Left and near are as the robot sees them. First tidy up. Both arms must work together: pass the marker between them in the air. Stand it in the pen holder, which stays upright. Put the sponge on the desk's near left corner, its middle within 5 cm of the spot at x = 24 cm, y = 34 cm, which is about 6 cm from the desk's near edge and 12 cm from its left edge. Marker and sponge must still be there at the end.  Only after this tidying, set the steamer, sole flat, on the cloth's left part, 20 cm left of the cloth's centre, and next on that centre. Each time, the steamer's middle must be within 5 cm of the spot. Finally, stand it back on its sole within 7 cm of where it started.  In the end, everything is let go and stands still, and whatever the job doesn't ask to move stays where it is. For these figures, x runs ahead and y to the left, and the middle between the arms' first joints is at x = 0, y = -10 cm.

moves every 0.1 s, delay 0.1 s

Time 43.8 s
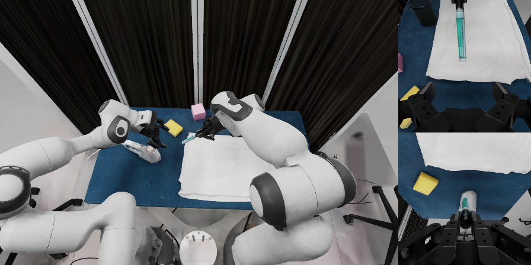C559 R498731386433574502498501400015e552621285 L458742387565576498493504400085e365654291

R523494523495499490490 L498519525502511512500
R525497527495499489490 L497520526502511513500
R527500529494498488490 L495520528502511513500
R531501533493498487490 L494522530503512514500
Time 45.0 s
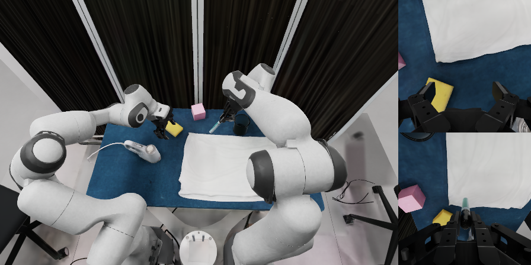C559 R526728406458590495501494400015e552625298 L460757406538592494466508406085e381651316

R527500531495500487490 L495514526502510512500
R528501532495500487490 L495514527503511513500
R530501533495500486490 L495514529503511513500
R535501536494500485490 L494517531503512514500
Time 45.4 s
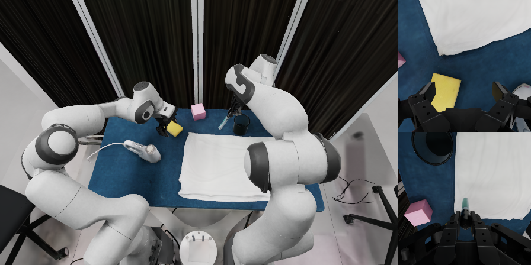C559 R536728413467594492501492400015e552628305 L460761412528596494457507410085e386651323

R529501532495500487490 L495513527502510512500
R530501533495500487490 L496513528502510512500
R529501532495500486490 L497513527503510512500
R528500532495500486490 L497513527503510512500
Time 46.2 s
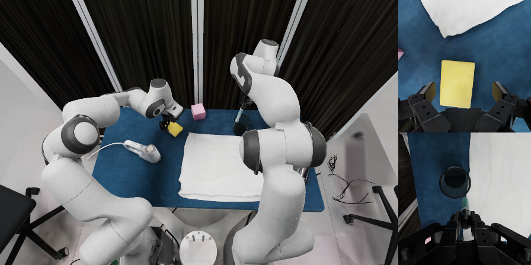C559 R553727426485598486501486401015e552637318 L459768423508600499442504418085e397654333

R512500516497501491490 L499508516500505504500
R511500514497502492490 L500508514500505504500
R510500513497502492490 L500508513500505504500
R510500513498502493490 L501507513500505504500
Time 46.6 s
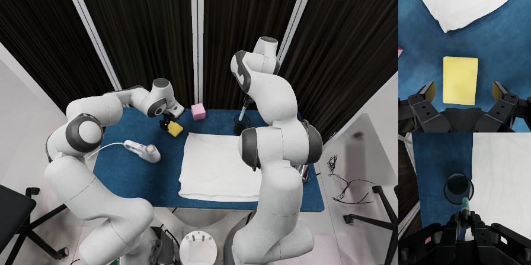C559 R556727429489598485501485401015e552640322 L459770425504600500440503420085e399655335

R509500512498502493490 L502507513499504504500
R508500511498502493490 L502506512499504503500
R506500508498501494490 L501505511499503502500
R503500507498501494490 L501505510499503502500
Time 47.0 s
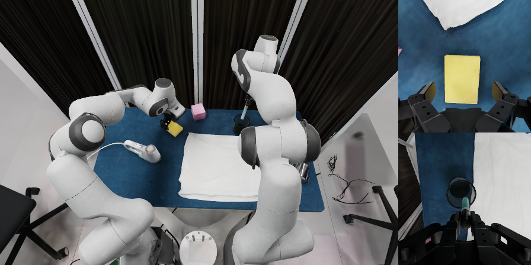C559 R559727431491598485501485401015e552642324 L459771427502600501438502421085e400656336

R502500505498502495490 L500504508499503502500
R502500505498502495490 L501504508499503501500
R502500504498502495490 L501504508499503501500
R502500504498502495490 L502503507
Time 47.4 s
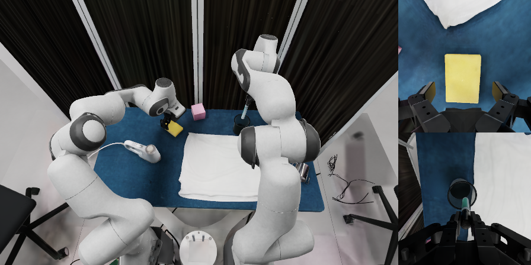C559 R559727432492598484501484401015e552642324 L459771427501600500437501422085e400656337

R501501504498501496490 L502502505
R499501504 L501501502
R498501503
R497500501
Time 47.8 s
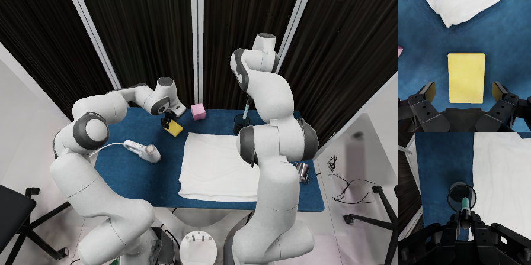C559 R560727433495598482499482402015e552644326 L459772429500600500436500423085e401658338

R498499500
R499499498
R500499498
R500499498
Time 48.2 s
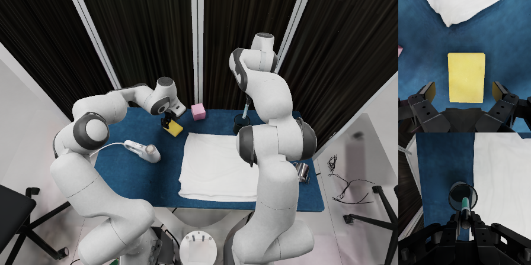C559 R559727433496598482499482402015e551645327 L459772429500600500436500423085e401658339

R500499498
R500499498
R500499498
R500499498
R500499498
R500499498
R500499498
R500499498 L501499499
R500510499 L500503498
R500520500 L498508497
R500535502 L498514497
R500546506 L498520499
R500543508 L498520501
R500544509 L501523503
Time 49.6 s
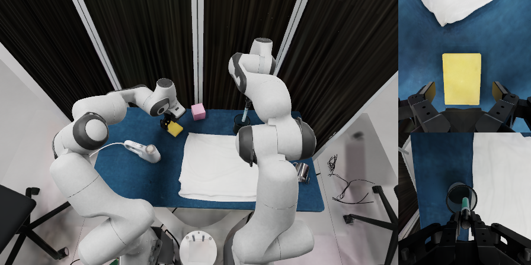C559 R559734432496598481499481402015e551645327 L458774427500600498436498423085e401658339

R500541510 L503524505
R500537511 L505524505
R501530510503500501490 L505520506
R501526510503500502490 L506520507502498499500
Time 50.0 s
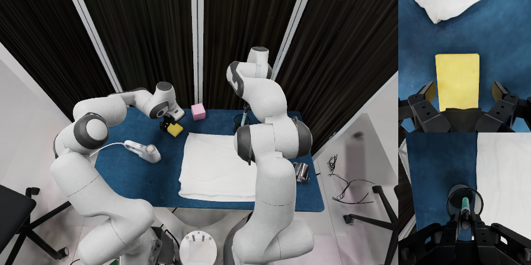C559 R559745432497598480498480402015e551648330 L457779427500600498435498424085e400661340

R501523510503500502490 L505519508503498500500
R500521509503500502490 L505519509503497500500
R500519509502500502490 L505517509502497500500
R499518509502500502490 L505514509502497499500
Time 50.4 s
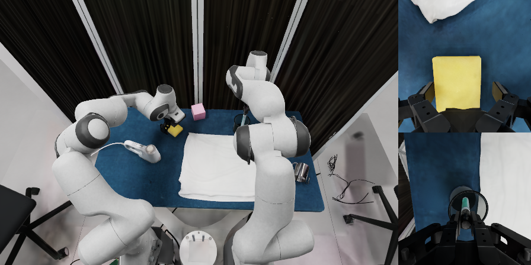C559 R560750433497598481498480402015e550650331 L457783426500600498435498424085e400662341

R499517509502500503490 L504510510502497499500
R500517510503500503490 L504508511503498499500
R500517510503500503490 L504507511503498500500
R500515509503500503490 L504506510503498500500
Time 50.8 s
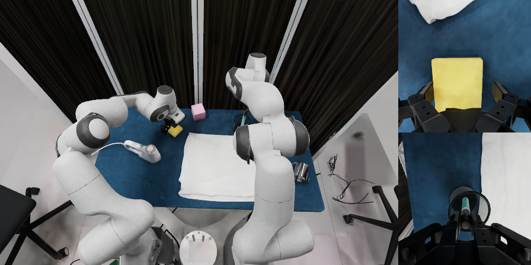C559 R560753433498598480498480402015e550651332 L457784426500600498435498424085e400663341

R499513508502500503490 L504507510502497500500
R499510508502500503490 L504506508
R499508508502500503490 L503505506
R499507509503500503490 L502503504
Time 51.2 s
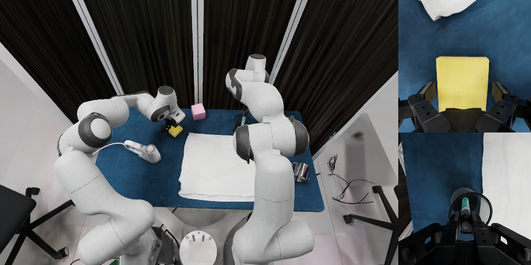C559 R560755433498598480498480402015e550652333 L458786428500600499436499423085e401664342

R499507509503500503490 L500501502
R499507507502500503490
R499506505 L499498499
R499503503 L499498499
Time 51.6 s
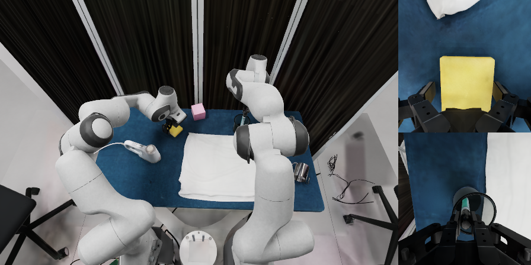C559 R560756434496598482498482402015e551652333 L458787429500600500437500422085e401665343

R499500503 L499498498
R499499503 L499498498
R499499502 L499498498
L499498498
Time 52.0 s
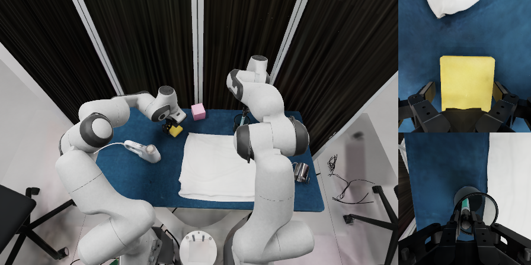C559 R560757435495598483499483402015e551653333 L458787429500600500437500422085e401665343

L499498498
L499498498
L499498498
L499498498
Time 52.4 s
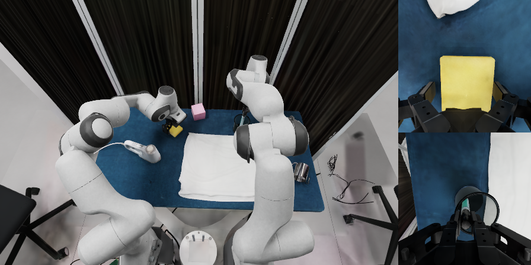C559 R560757435495598483499483401015e551653334 L458787429500600500437500422085e401665343

L499498498
R500500499500500499540 L499498498500501500460
R500500499500500499540 L499499498500501500460
R500500499500500499539 L500499498500501500460
R500500499500500499530 L500499498500501500460
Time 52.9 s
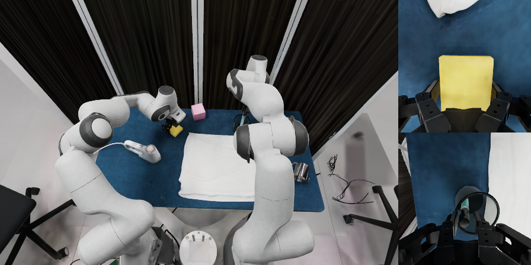C559 R560757435495598483499483401029e551653334 L458786429500600500437500422068e401665343

R500500499500500499521 L500500498500501500460
R501500499500500499513 L500501498500501500460
L500501499500500500460
L500501500500500500460
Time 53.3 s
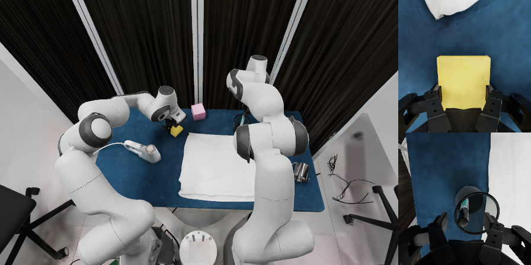C559 R560757435495598483499483401055e551653334 L458786428500600500437500422055e401665343

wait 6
R502487501 L500488501
R502475503 L500475501
R503452506 L499452500500499500490
R504431506 L497433496499498500490
